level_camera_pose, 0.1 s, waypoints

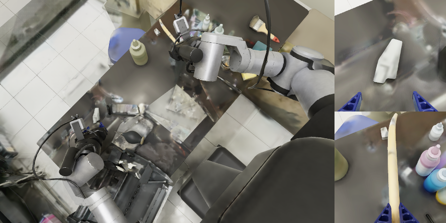R 24 682 411, -30 73 62, 90 0 43, 10. L -357 811 103, -24 71 66, 94 0 34, 57. Camera 867, -4 98 20, 100 4 0
R506671353470573562590500543010 L411703276476571566594500534057

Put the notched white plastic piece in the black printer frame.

R509677355459571558582501557000 L408712282476571566594500534056
